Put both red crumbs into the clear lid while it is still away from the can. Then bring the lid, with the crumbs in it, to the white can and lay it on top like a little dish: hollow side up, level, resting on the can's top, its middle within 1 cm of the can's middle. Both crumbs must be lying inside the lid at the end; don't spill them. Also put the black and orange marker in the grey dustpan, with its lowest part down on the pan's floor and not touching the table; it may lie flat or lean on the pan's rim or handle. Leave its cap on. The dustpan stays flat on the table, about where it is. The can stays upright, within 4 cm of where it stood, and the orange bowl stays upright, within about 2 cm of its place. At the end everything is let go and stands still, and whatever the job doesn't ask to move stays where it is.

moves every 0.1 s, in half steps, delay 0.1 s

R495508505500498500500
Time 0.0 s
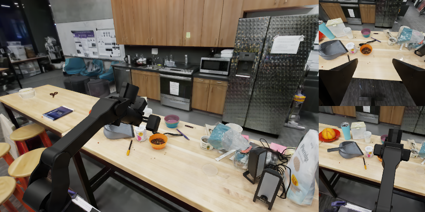C525 R482589399535564568589501454083

R488516510500496500500
R472540522502490498500
R463556531507486497500
R450578545509482497477
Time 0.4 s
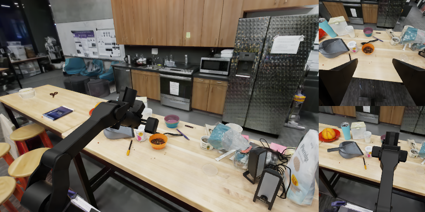C525 R477597402531563571592501460083

R443586552511480496476
R438594557511478496468
R438594557511478496488
R438598557510478498479
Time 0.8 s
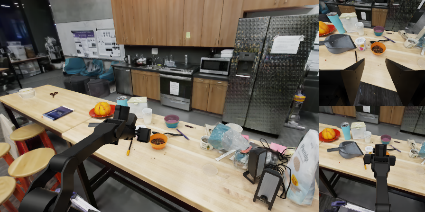C525 R465615413521557579596501473032

R438598559510478498495
R438596559512478498493
R438596557510478498505
R446584546509480497500
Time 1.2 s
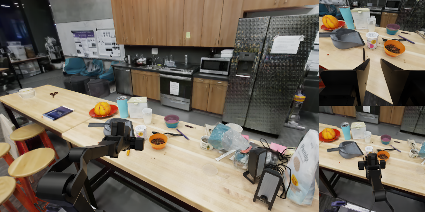C525 R453636424510550586599501488025

R453570539509484497500
R468546525506490499500
R479530517502494500500
R491512507
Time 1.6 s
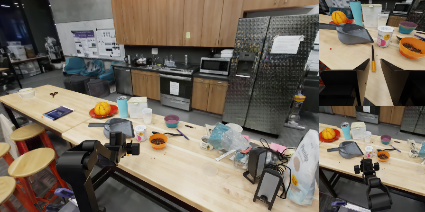C525 R446646429503547588600500496025

R497504504
hold
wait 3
R500510510
R503522517502498500500
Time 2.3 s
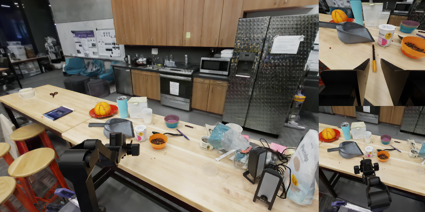C525 R445648430503547588600501497025

R504550529
R504572537502496500500
R502564525
R500544512
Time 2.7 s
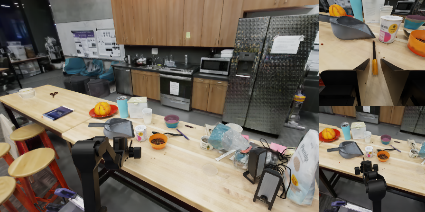C525 R446659435500547589600501499025

R500522502500500500494
R500508500498500500494
R500500500498500500494
R500502500500500500491
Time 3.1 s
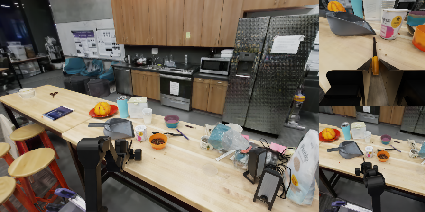C525 R446662436500547588600501499016

R500500500500500500494
R500502498500500500493
R500500500500500500494
R500502498500500500495
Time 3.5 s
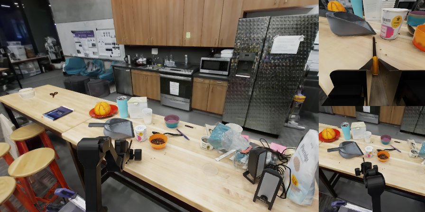C525 R446662436500547588600501499009

R500500500500500498495
R500488498500500500504
R502472500
R500462500
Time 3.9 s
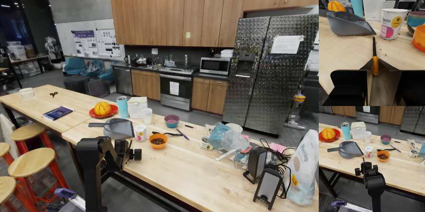C525 R446660436500547588600501500009

R500460500
R500476500
R500490502
hold
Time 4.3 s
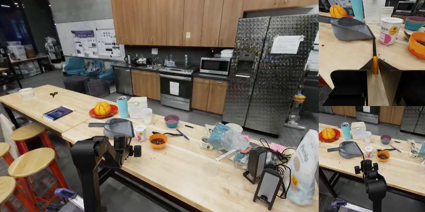C525 R446655436500547588600501499009

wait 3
R496488510
R497476518
R485458546497498506500
R475446569495496509500
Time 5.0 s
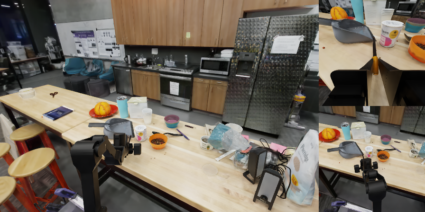C525 R445651440499547588600501500009

R459438595492494513500
R449440609487494516500
R437452616485494520500
R432466613482496522500
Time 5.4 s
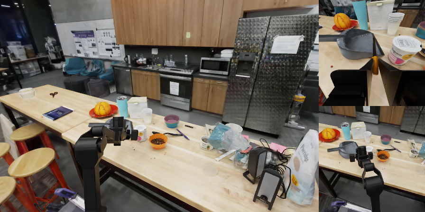C525 R435640462491554584599512503009

R439492604481498517500
R447512595481498515500
R467530568488500510500
R483540544493500507500
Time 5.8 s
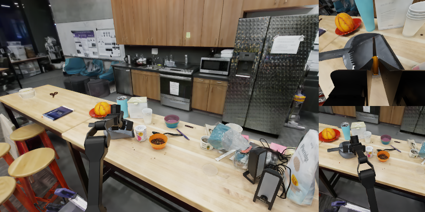C525 R424643480484562577597523501009

R493536521495500503500
R499530506
R500516500500500502515
R500504500500502502515
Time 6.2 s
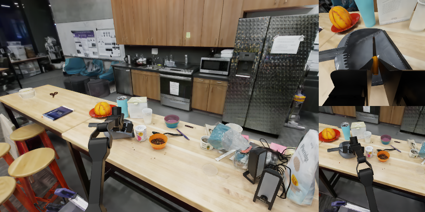C525 R424649482484564575597524501013

R498498500500500500510
hold
hold
hold
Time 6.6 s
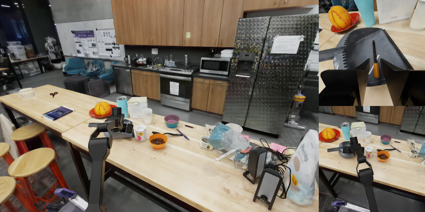C525 R424649482484564575597525500024

hold
hold
hold
hold
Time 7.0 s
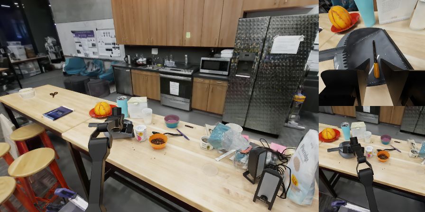C525 R424649482484564575597525500024

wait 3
R493490493
R486482484500498500500
R469464463495492495500
R458452447489486490500
R443462436485480481500
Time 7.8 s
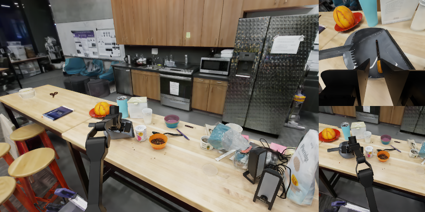C525 R420644477482566573597523503024

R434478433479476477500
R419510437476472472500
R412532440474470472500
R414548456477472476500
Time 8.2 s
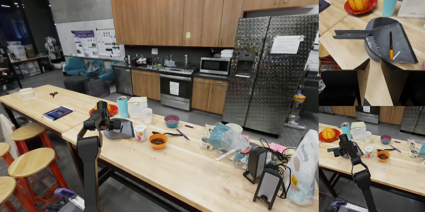C525 R403642463482580557597507522024

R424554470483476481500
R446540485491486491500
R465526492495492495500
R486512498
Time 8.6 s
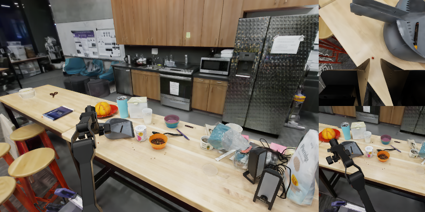C525 R391650458482586548594501534024

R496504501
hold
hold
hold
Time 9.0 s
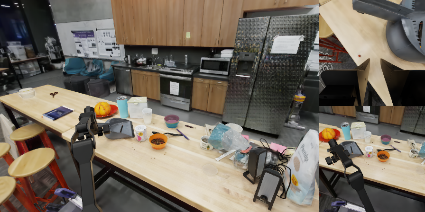C525 R390651458482586547594500534024

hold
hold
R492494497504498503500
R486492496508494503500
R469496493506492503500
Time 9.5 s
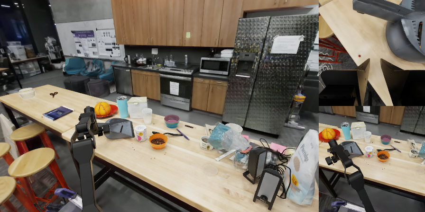C525 R390650458481585549594501535024

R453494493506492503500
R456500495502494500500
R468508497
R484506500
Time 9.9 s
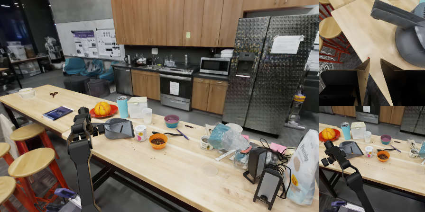C525 R381650457478584550592500540024

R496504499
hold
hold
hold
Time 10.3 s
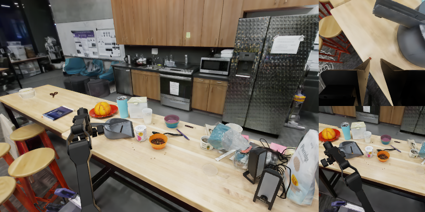C525 R381651457478584550592500540024

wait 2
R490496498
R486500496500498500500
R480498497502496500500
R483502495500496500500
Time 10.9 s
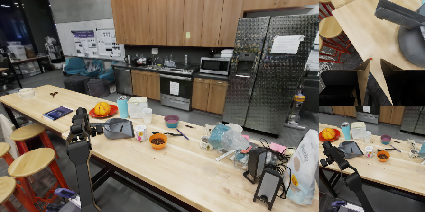C525 R379650456478584550591500540024

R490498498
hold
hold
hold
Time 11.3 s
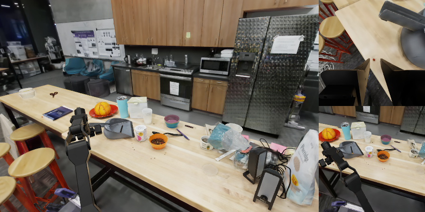C525 R377650456477583550591500541024

hold
R497516504
R495530507
R495542509
R496546512
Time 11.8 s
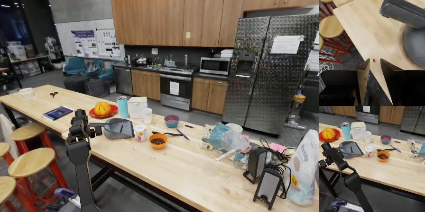C525 R377655457477584550591500541024

R499536508
R499526504
R500520500
R500514500
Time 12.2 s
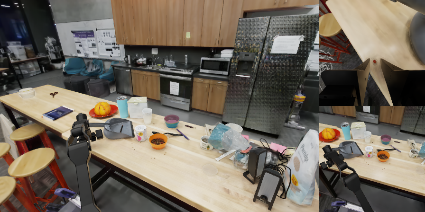C525 R376661458477584550591500541024

R500510500500498500495
R500504500500500500495
R500502500500500500490
R498502500500500500491
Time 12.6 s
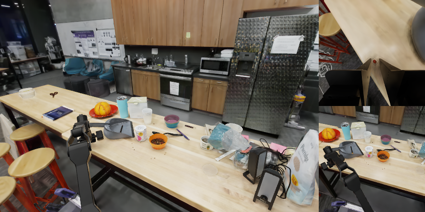C525 R377662458477583550591500541016

R500502500500500500492
R500502500500500500495
R500488498500500500495
R502472498
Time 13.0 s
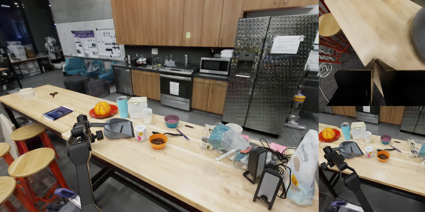C525 R377662458477583550591500541003

R503464496
R503464494
R501480494500500500505
R500492498
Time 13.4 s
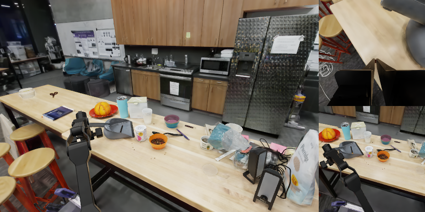C525 R377656457477583550591500541003

hold
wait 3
R512494500
R523486497500502500500
R556472493500508500500
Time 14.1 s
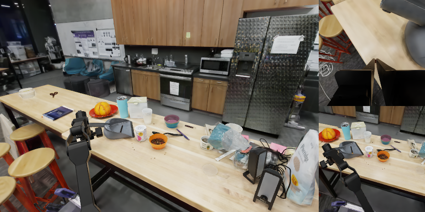C525 R379655457478584550591500541003

R583462489500512500500
R613466479500516500500
R632474474500520500500
R641490467500522500500
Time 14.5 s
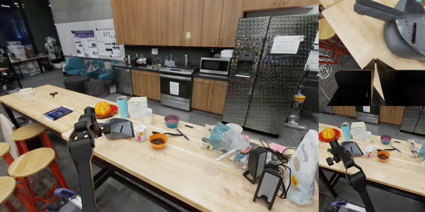C525 R400647454483583552595500530003

R641502463498524500500
R638510459500524500500
R634512458500526500500
R636512459500528500500
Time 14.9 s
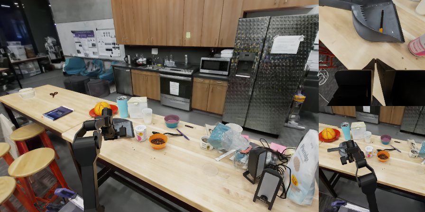C525 R428648446492583555599500513002

R634512456500528500500
R633512454500530500500
R632510456500532500500
R633508454500532500500
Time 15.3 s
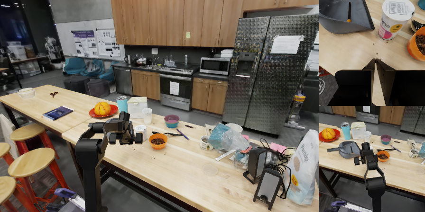C525 R454650438504584555600500492002

R631508454500532500500
R631504454500534500500
R631500454500534500500
R629498453500534500500
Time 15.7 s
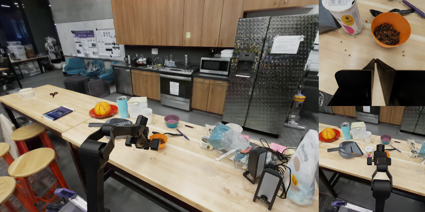C525 R480651429516584552595500470002

R631496452500534500500
R631494452500534500500
R629492453500534500500
R629492453500534500500
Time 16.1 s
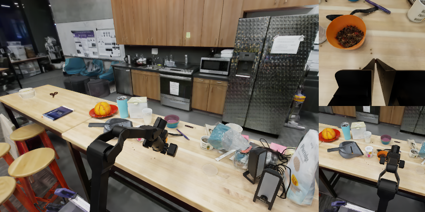C525 R507649420528584547585500448002

R631488452500532500500
R631492450500532500500
R631490452502532500500
R631502454502530500500
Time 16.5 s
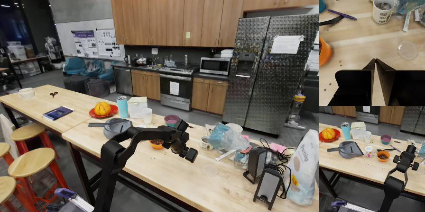C525 R533648410538584540571501430002

R631508454500528500500
R609528462500522500500
R590538469500516500500
R555540482500510500500
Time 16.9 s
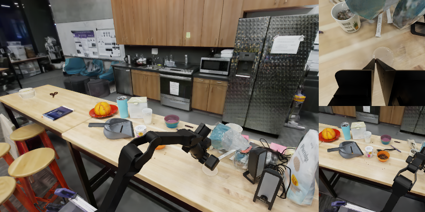C525 R556653402544584533559500419002

R534528491
R512514498
R504502501
R500498500
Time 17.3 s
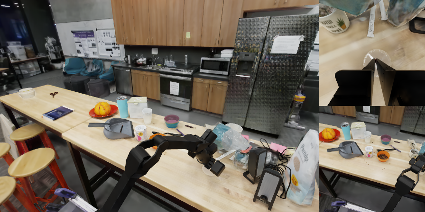C525 R560657401545584532557500418002

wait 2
R510502502
R520506503
R520510501
R516514502
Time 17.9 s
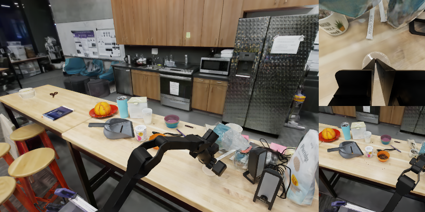C525 R562658402545584532557501418002

R508510501500502500515
R504504501500502500515
R500502500500500500510
hold
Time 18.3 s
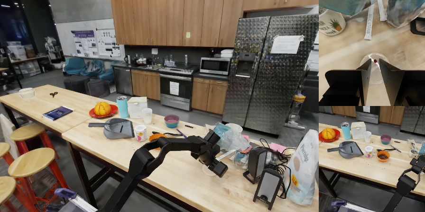C525 R563660402545584532557501418018

hold
hold
R498488500
R496478501
R479462521500488498500
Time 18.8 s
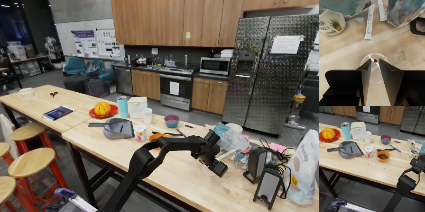C525 R563658402544584532557501418018

R464450537503480494500
R438452557501470492500
R420460569502464490500
R411470575500462490500
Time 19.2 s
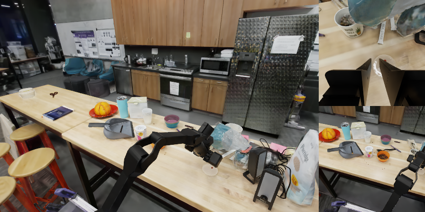C525 R552649412541582540571499430017

R409474577499460492500
R409476575499460492500
R410476573500460490500
R408482573500462490500
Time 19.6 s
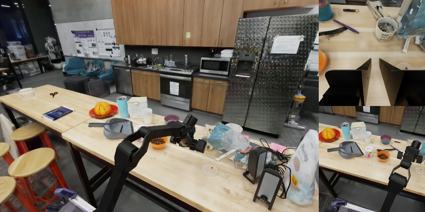C525 R534644427533579551587494452017

R408482573500462490500
R406484572498460490500
R408484571498460490500
R406486572500460488500
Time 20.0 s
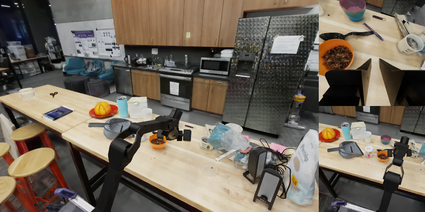C525 R517641439525578558596488474017

R406492570498460488500
R406498570498460486500
R408498569498460486500
R409512567498462486500
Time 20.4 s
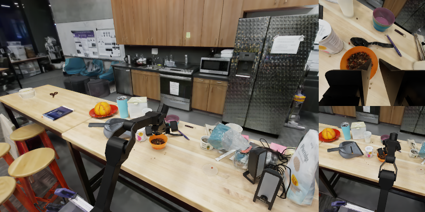C525 R496640455513577563598479506017

R411520565497462483500
R427534551496468485500
R445542540498476490500
R466538525499486496500
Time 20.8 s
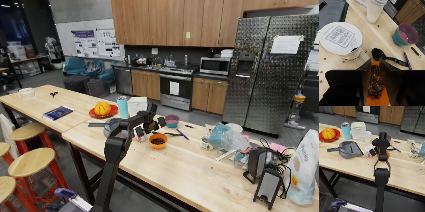C525 R481647465505577563591471529017

R481528517500494498500
R493512509
R498502502
hold
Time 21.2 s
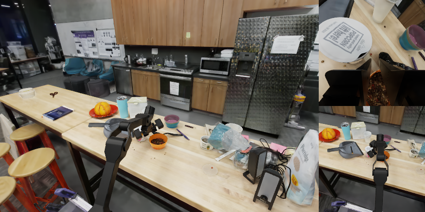C525 R478650467503577563590470531017

hold
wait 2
R499510504
R495520509
R494530511500502502500
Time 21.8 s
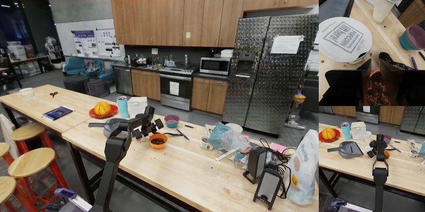C525 R478652468504577564590470531017

R492534513
R493530517498502502500
R493524519
R495516519500502502500
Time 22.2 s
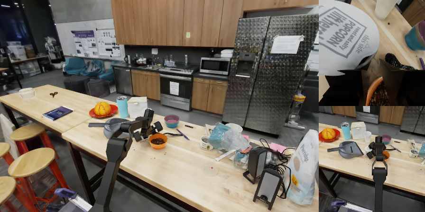C525 R477658471504578563591471531017

R495514517
R499512518500504502500
R500512516
R500512510
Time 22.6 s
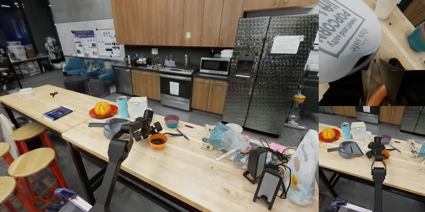C525 R476660474504578563592472529017

R503512507
R504514503498500500495
R502516502498500500495
R500514500
